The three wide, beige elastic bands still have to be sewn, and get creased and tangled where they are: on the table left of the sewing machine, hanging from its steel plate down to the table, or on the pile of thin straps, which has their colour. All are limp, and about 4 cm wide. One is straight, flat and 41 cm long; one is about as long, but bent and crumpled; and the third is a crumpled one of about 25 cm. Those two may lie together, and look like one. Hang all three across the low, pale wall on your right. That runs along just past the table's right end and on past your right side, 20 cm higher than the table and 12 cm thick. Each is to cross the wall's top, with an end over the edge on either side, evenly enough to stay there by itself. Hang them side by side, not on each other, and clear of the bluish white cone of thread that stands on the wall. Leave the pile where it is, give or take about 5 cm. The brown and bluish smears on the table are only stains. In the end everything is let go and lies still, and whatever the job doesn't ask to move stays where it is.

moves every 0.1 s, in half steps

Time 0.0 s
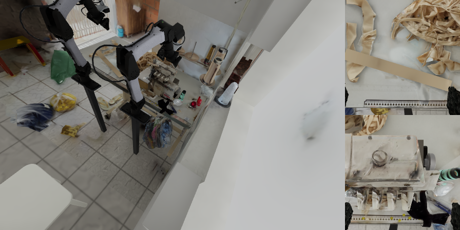C552 R521629451522590538586501449094 L400626521522589540586501450094

R473498514503490498500 L482508520500492500500
R445496527508480494500 L467514540500484500500
R428494534510472493500 L458520554500480500500
R424482534516472491500 L455522564502480499500
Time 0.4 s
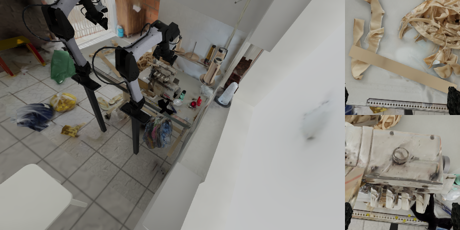C552 R513630455517590541592501460094 L395629526518590540590501457094

R425474536520474491500 L455522568502482499500
R429478535521476492500 L457518564504484499500
R429482538520476493500 L457518567504486499500
R430480540521474495500 L458516569506488498500
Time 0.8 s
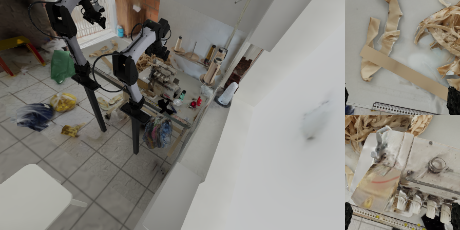C552 R500629461511586550597501477094 L387633535513590541595501468094

R433480540521476495500 L457514567506488498500
R431482541522476497500 L460514568506490498500
R427482542522476497500 L460508568508492497500
R428482544522476497500 L459504571508492497500
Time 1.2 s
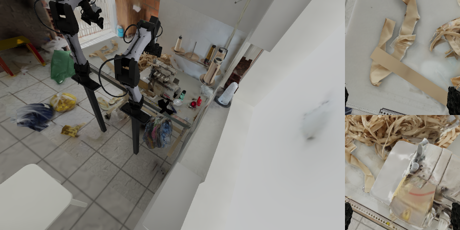C552 R487629467502583556600501494094 L379639543509591540597500476094

R429486545520476498500 L459500573510492497500
R430490547520478498500 L462498574510494497500
R429492548520478501500 L460500572510494497500
R455488537517486500500 L475494555510498497500
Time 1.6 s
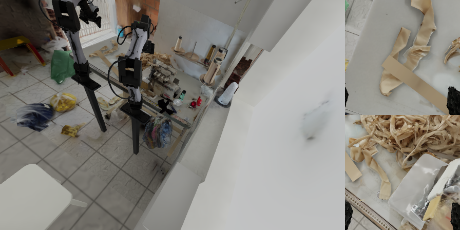C552 R474630473493580560599501510094 L372642553506591540598501483094

R456494541516488501500 L474496553509498496500
R447502547513486501500 L470496558509498496500
R430514554510480500500 L461498569509496496500
R451510545508486501500 L472500554508500497500
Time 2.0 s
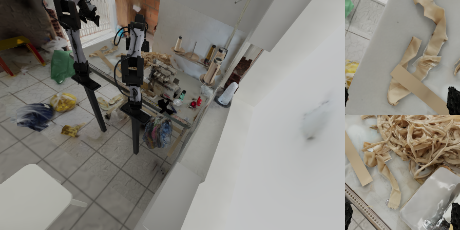C552 R465632478486578561598501521094 L366644560505591541599501487094

R455512547508490501500 L474502553508500497500
R449512549508488501500 L472500554508500497500
R430520554508482501500 L463500568509498496500
R451516545507488500500 L472502554508500497500
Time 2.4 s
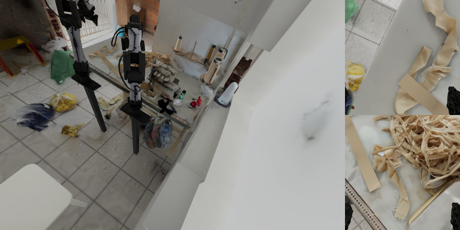C552 R456636483481578559595501530094 L360646567503591542600501490094

R452518544506490501500 L487498534507502495500
R447518547508488501500 L502490516507506495500
R433526555507484503500 L505484514508506497500
R450520543506490501500 L505484514508506497500
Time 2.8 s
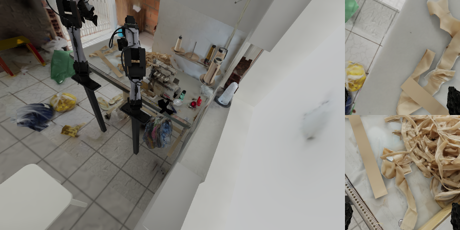C552 R448641488476578557593501537094 L359647568503591542600501490094

R450520543506490501500 L505484514508504497500
R444518545507488503500 L504486512508504497500
R430524554507486503500 L501494509
R446516545507490503500 L499500506
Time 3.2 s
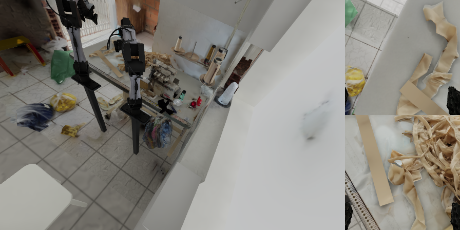C552 R440648493474580554590501543094 L360646570505589545599500489094

R446510548510490503500
R441502552512488504500
R428510561512486504500
R443502550511488505500
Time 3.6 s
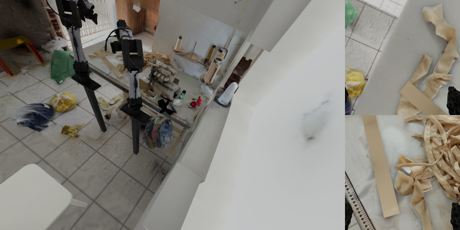C552 R432655498471581551588501548094 L360645570506589545599500488094

R445504551512488504500
R442502553513488505500
R426510562513484505500
R439506548513486505500
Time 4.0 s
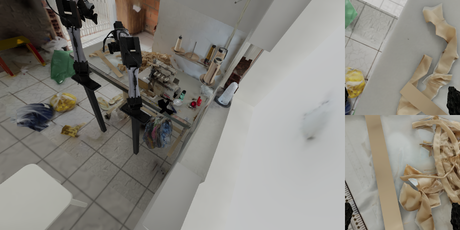C552 R425660504469581550586501551094 L360645570506589545599500488094

R439512548511486505495
R435512551512486506495
R425520560512482506494
R439514546512484506500
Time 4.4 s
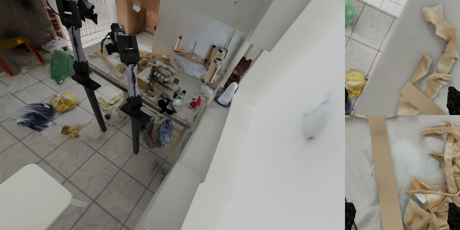C552 R418667510467581549584501555087 L360645570506589545599500488094

R438516544512484506494
R436514548513484508494
R424524559513482508500
R436518545510484507500
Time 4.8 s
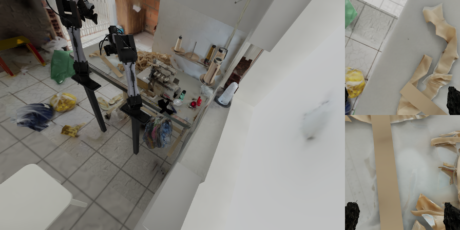C552 R411673515464580549581500559081 L360645570506589545599500488094

R438522544509484506495
R435520546510484507495
R426522555513484508500
R438522541510486507500
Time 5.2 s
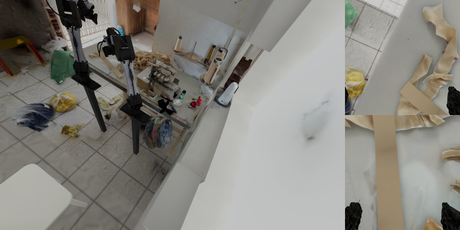C552 R404680521462579548578500562076 L360645570506589545599500488094

R444520532507486507495
R449510531507486507495
R449504536510488507500
R453506531509488506500
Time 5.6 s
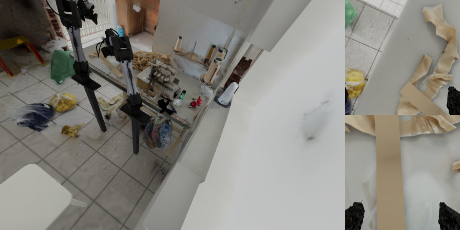C552 R400684525460579547577501564072 L360645570506589545599500488094

R459510522506488505500
R462508519506488505500
R464504518506488505500
R464502518506490505500
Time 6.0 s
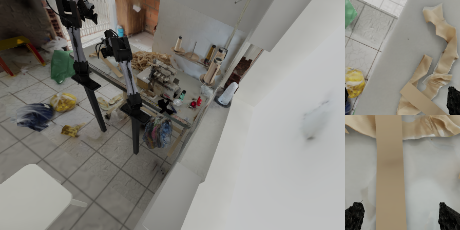C552 R398686527459578547576501565072 L360645570506589545599500488094

R464502518506490505500
R464504515506490505500
R469504512506490505500
R473502510506490505500
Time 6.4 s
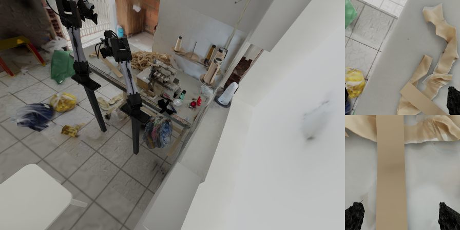C552 R396687528458578547575501566072 L360645570506589545599500488094

R474496508506492505500
R475496510506492505500
R476496507505492504500
R476496507505492504500
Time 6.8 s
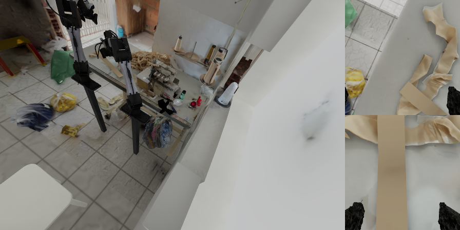C552 R395687528457577547574500567072 L360646570506589545599499488094

R480496507505494504500
R486498505502496503500
R493498505
R498498504
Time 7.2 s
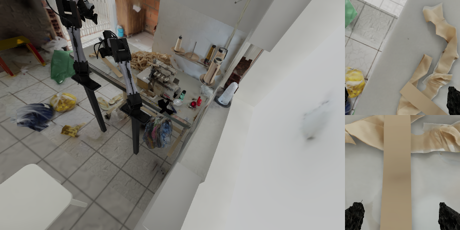C552 R393687529455576547573501569072 L360646570506589545599499488094

hold
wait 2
R485520513500500500500
R470538524499498498500
R464548525
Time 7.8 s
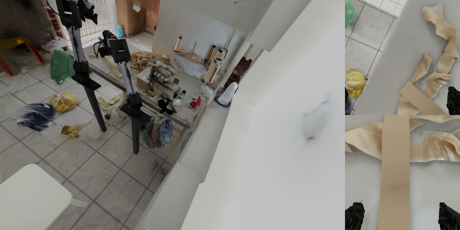C552 R389689533454575548572500569072 L360646570506589545599499488094

R467556516
R476548507495500496500
R482536506495500496500
R491526501494502495500
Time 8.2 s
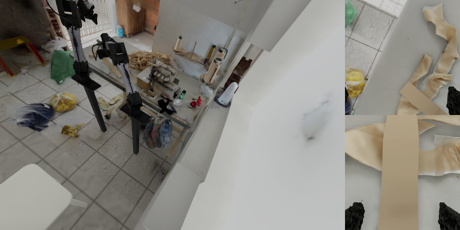C552 R384695536453574548571500571072 L360646570506589545599499488094

R497526500494502495500
R501530494493502493500
R503534493491502494500
R503538493491502494500
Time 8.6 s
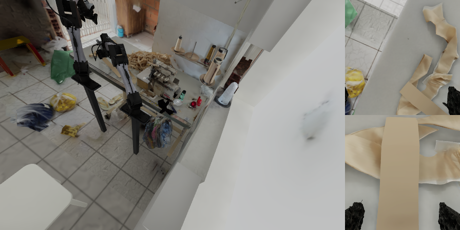C552 R382697538452573548571500571072 L360646570506589545599499488094

R503536493491502494500
R501534492493502493500
R503530490493502493500
R505526489493502493500
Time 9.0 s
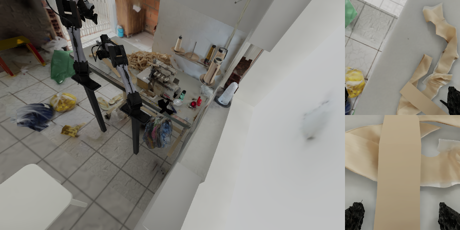C552 R382699539452573548571500571072 L360646570506589545599499488094

R506526488493504493500
R508526487491504494495
R510526486491504494495
R510526486491504494494
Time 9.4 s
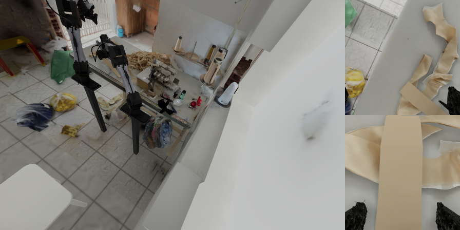C552 R381699539452573548570500571066 L360646570506589545599499488094

R511526487491504494494
R511524487493504493494
R512524489493504493494
R512524489491504494494
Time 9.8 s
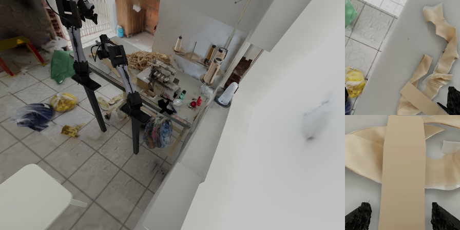C552 R381699538452573548570500571058 L360646570506589545599499488094

R512524489493502493494
R514522492493502493494
R514522492493502493494
R514520495494502495494
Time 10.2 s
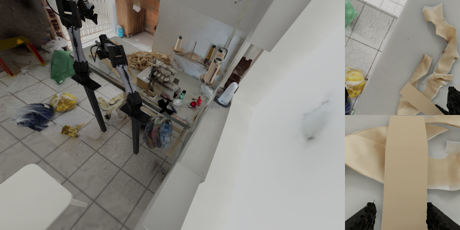C552 R380699537451574547570501571049 L360646570506589545599499488094

R513520494494502495494
R511520495495502493494
R512518496497502495494
R512518496497502495494
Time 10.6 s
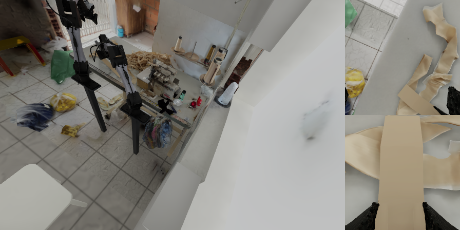C552 R379699537451574547570501571042 L360646570506589545599499488094

R513518498497502495494
R513518498497502495495
R513518498497502495495
R513518498497502495507
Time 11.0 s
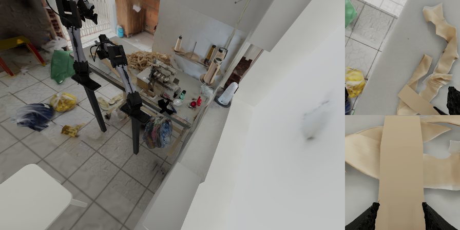C552 R379699537451574547570501571041 L360646570506589545599499488094

R513518498497502495500
R510518497497502495500
R510516497497502495500
R510516497
R512516496
R512516496
R510516497
R510518497497502495500
R510516497
R513516498
R513516498497502495500
R512516496
R517484490
R526452484497502495500
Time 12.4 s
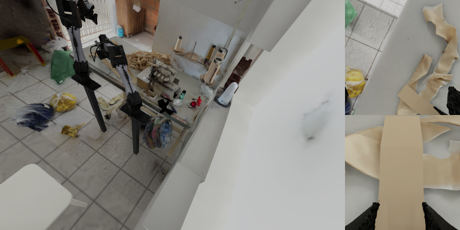C552 R380699537452574547570501571041 L360646570506589545599499488094

R533422477497502495500
R535390470
R531362471
R520330476510498507500
